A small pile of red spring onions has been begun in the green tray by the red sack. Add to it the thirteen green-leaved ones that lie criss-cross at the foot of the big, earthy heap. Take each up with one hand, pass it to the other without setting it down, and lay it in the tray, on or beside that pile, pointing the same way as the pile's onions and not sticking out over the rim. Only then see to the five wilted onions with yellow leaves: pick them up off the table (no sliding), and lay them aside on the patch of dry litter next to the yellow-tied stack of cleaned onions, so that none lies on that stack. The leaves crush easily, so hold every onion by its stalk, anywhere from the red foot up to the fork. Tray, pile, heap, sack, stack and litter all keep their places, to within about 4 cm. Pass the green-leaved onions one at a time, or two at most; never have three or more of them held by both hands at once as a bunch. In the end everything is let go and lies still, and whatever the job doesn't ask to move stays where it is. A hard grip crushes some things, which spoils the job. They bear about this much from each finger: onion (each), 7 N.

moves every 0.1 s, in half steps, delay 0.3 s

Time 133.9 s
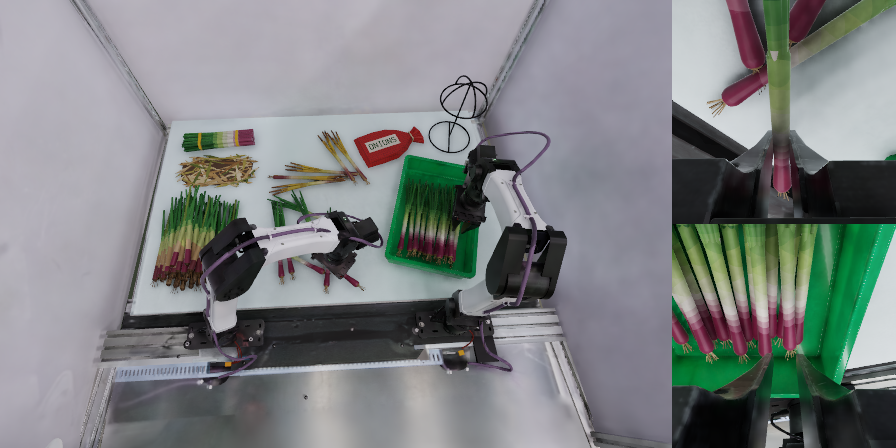C563 R587717361501599510597502475023 L502731334488599510564500577013

R428484501504492532500 L510466527526524478500
R416490502503492540500 L518472535526526476500
R407490510505492544500 L521472545528526472500
R421492509505494538500 L515476541524520476500
R411492516507494543500 L519468547526522470500
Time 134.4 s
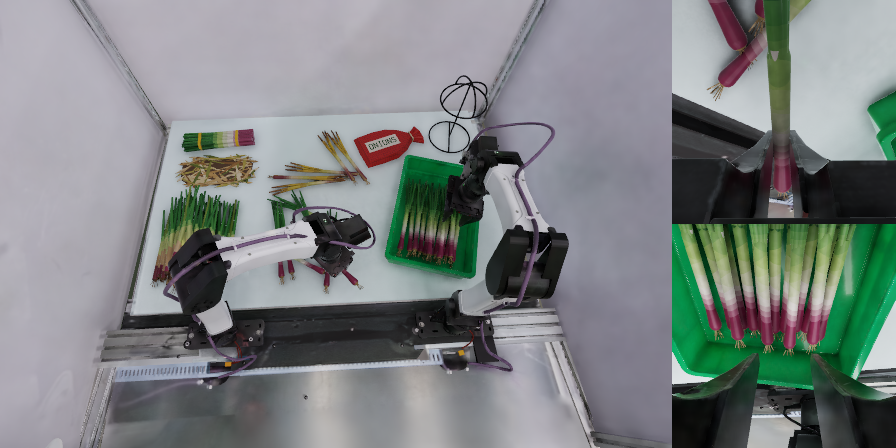C563 R580711364489598514597514479043 L503721334504597522574482565013

R404492522509494547500 L524464554526524464500
R419496519507496541500 L521472545522520469500
R410498520507494545500 L523470548522522465500
R404502520505492548500 L533466550523526459500
R417506513501494540500 L527470544520522465500
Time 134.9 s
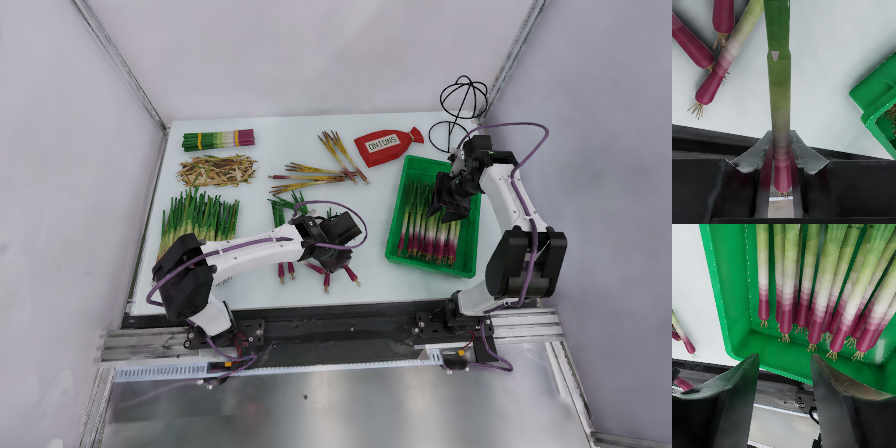C563 R568709366468593517593535485043 L504720338519594530580468551013

R409506514499490546500 L529464548521524461500
R403504516499490550500 L537458549523528455500
R419504513499492542500 L531462542519522461500
R409504512499490546500 L529458546521524457500
R405500514499490550500 L535452546521528453500
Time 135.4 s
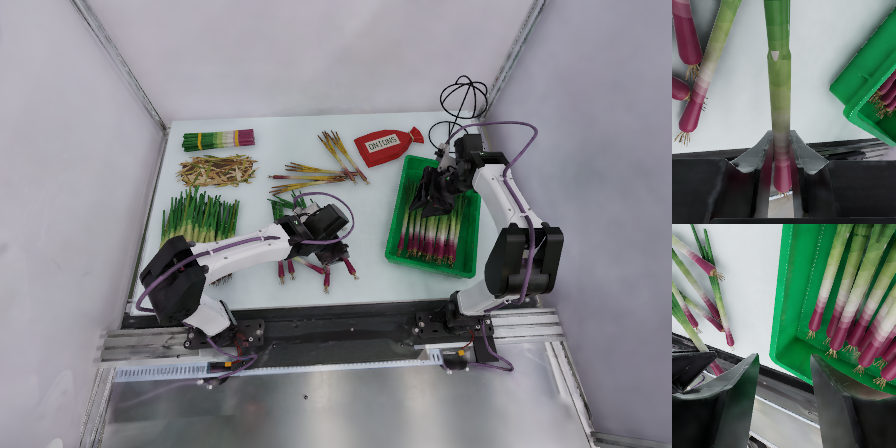C563 R555708370448583519584554492043 L506720343536588532580453539013

R419500511499492544500 L531456540521524459500
R411500510497490548500 L531454544521526457500
R405494512499490552500 L535452544521530453500
R419494511499490544500 L532458538519526459500
R415494508497488546500 L525464542517526459500
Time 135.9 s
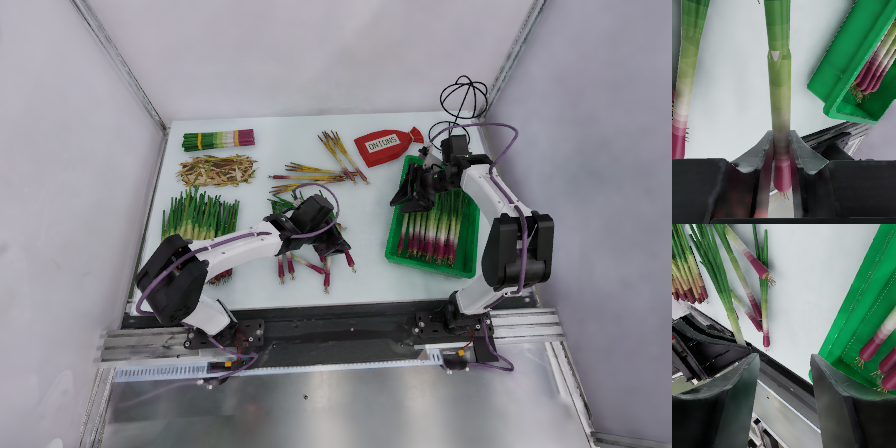C563 R542708374430569517570572497043 L508719349553579531574439527013

R419492511497488546500 L528468534515528459500
R423492507497488544500 L526468532515526461500
R442496498496490534500 L523468540513528457500
R464496494496494524500 L525464540515532453500
R480494493497496518500 L522464534515526459500
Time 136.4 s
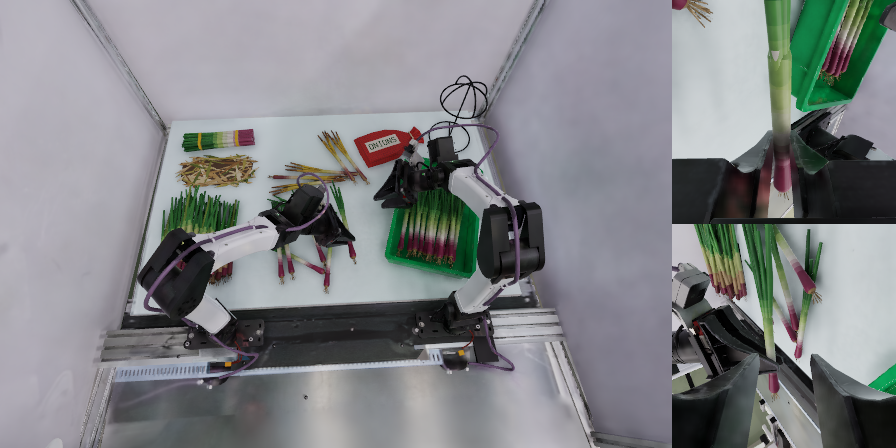C563 R529707377416552514553585500043 L511716354571566526564425516013

R485500489497496512500 L522458534514520465500
R487502487495494510500 L522450530516516471500
R489506485495494510500 L522448534518512475500
R489506485495494508500 L517452541515510479500
R493506487496496506500 L515454543515508481500
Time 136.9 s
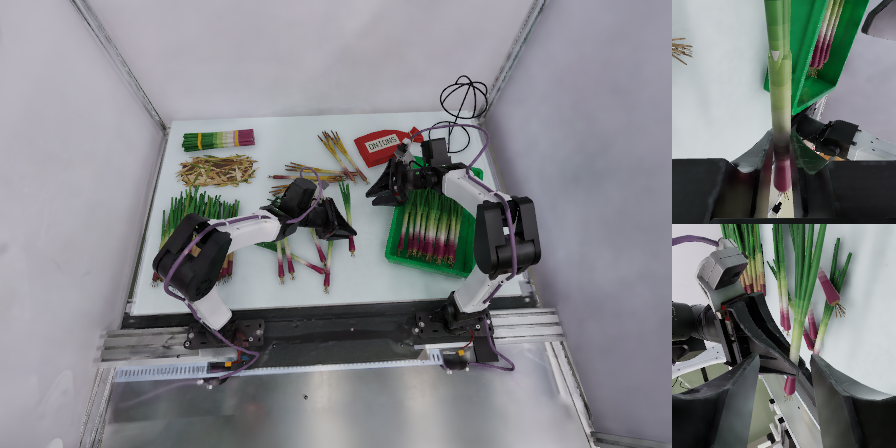C563 R524706379411544514544590501043 L513717358582554517553416510013

R494504494 L515456541515506483500
L513460539515506483500
L510464533513506485500
L508464529513504485500
L506464526513504487500
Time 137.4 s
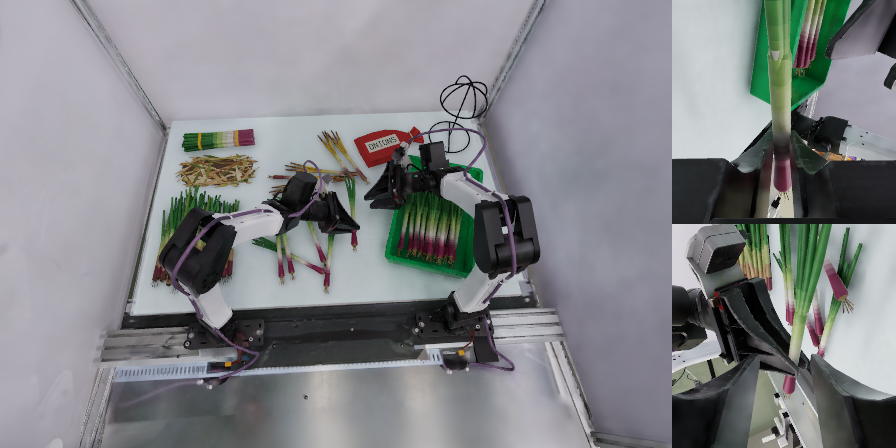C563 R523707377409540510541591500043 L515714362586550514549413508013

L507464522515504487500
L507464522515504487500
L505466522513502487500
L505470520513502489500
L505478516511502493500
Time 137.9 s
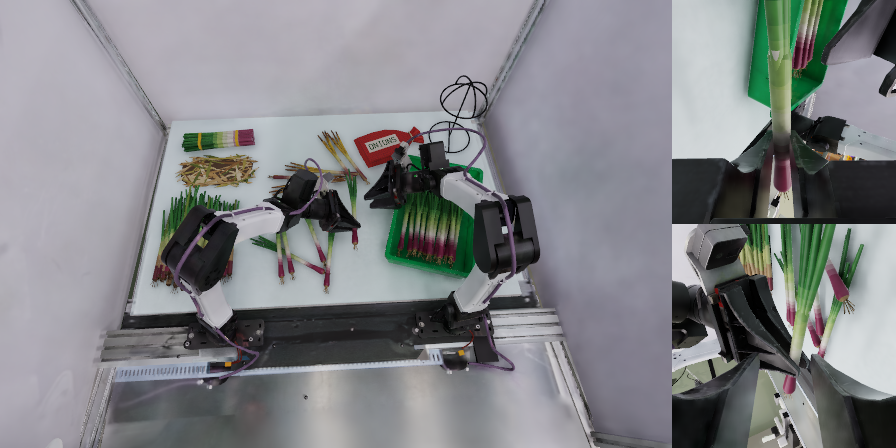C563 R523707377409540510540592500043 L515714363586549514548413507013

L503488508506502494500
L502496502
hold
L498506498
L498508498
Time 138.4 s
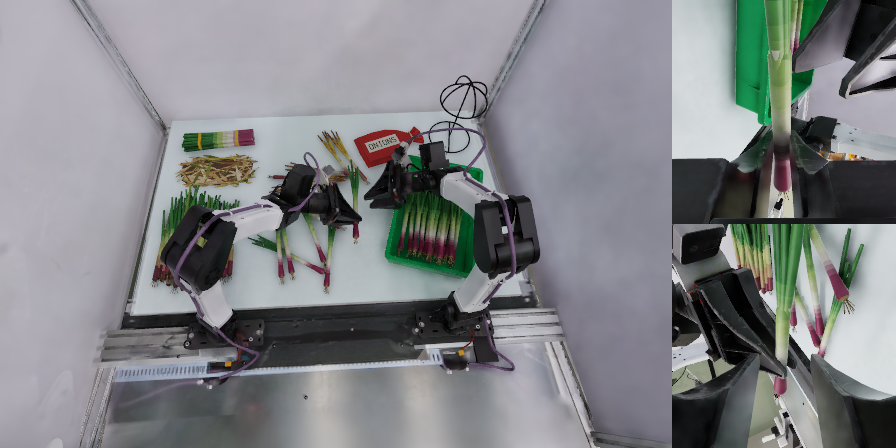C563 R523707377409540510540592500043 L516709366589543515543410500013

L498508498
L498508498
L498506498
L498504498
L498504498
L498504498
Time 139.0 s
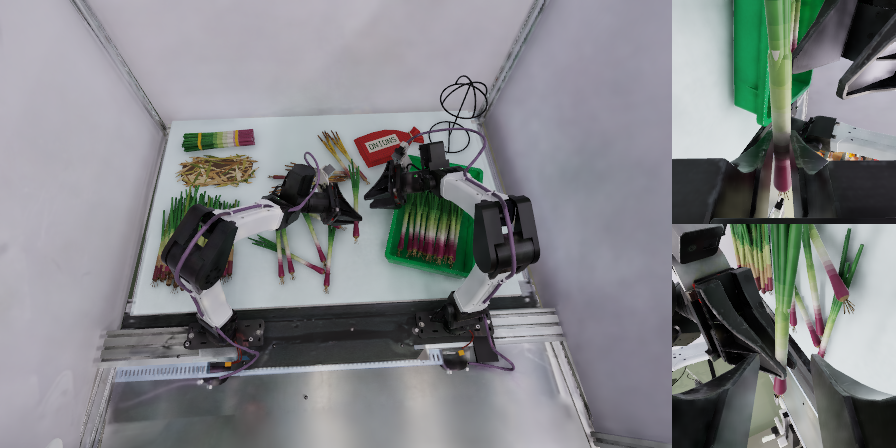C563 R523707377409540510540592500043 L516709366589542515543410500013

L498504498
L498504498
L498504498
L498504498
L498504498
L498504498
L498504498
L498504498
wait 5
R486506497498506500500
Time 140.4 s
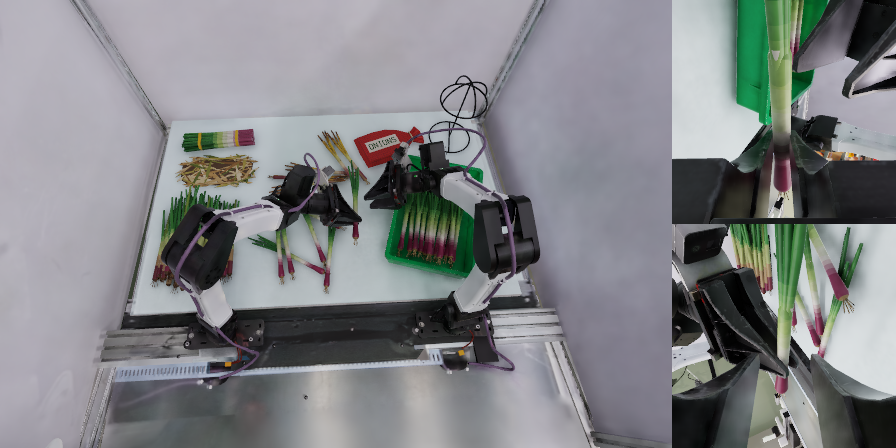C563 R523707377409540510541591500043 L516710365589543515543410501013

R474510496498512500500
R474510496498512500500
R472502500502510500500
R475488512510508503500
R477486515512508503500
R477488511510506503500
R479490509510506503500
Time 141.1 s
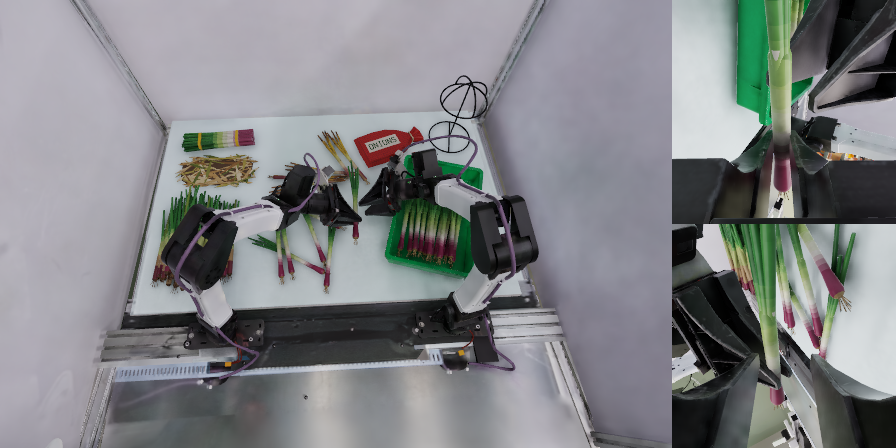C563 R519711375410543511542590493043 L516710365589543515543410501013

R481490509510504505500
R482494507510504505500
R484494507508504503500
R487492507508502503500
R493492508508502503500
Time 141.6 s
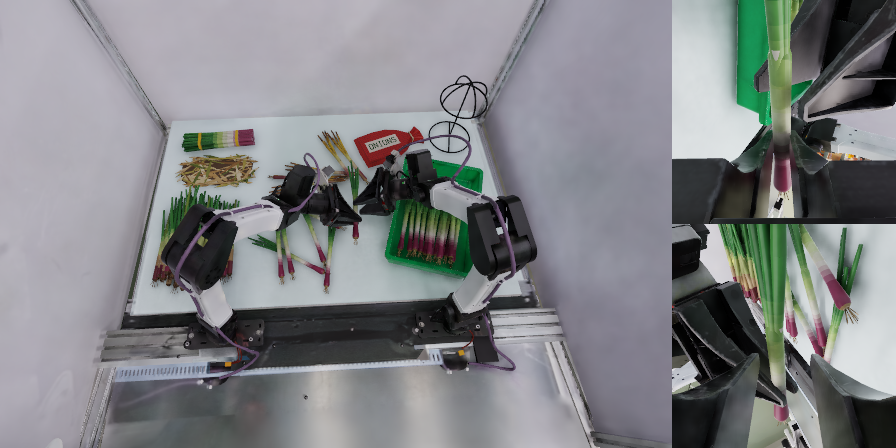C563 R516712375411543514542590493043 L516710365589543515543410501013

R497492508508502503500
R497492508508502503500
R498492506506502502500
R498494504
R498494502
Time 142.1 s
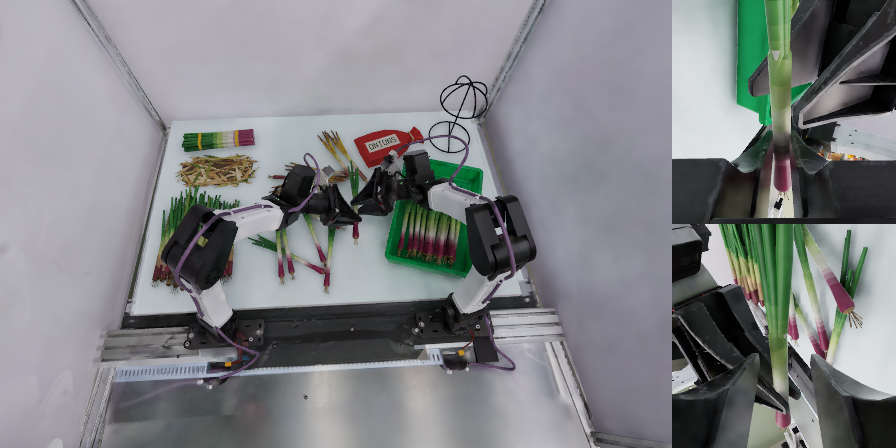C563 R514712375411543515542590494043 L516710365589543515543410501013

R500494502
R500494500
R500494500
R500496498
R500496498
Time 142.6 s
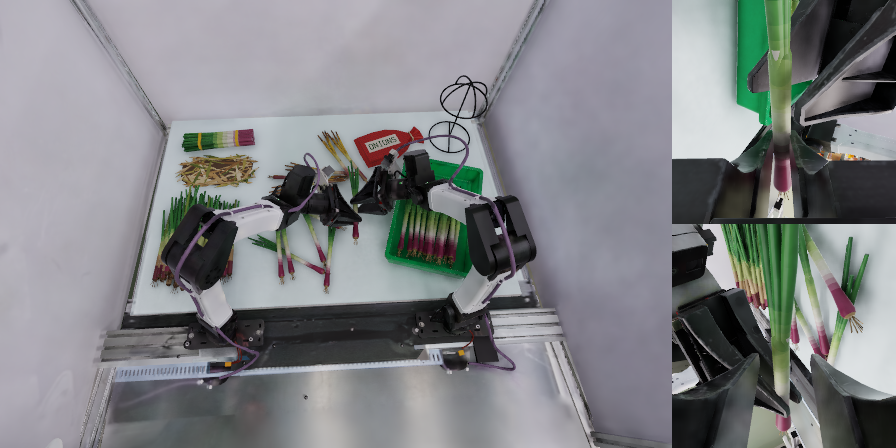C563 R514712376411542516541591495043 L516710365589543515543410501013

R500496498
R500496498
R500496498
R500496498
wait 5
R496502500
R492500499
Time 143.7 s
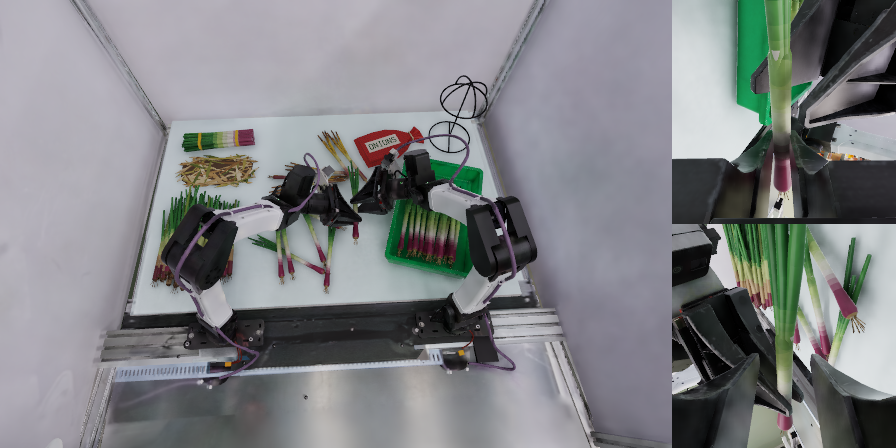C563 R514711376410541516541591496043 L516710365589543515543410501013

R492500501500500500469
R494500504500500500469
R498500506500502500478
R500498506
R500500506
R500498506
R500498506 L500500500500500502522
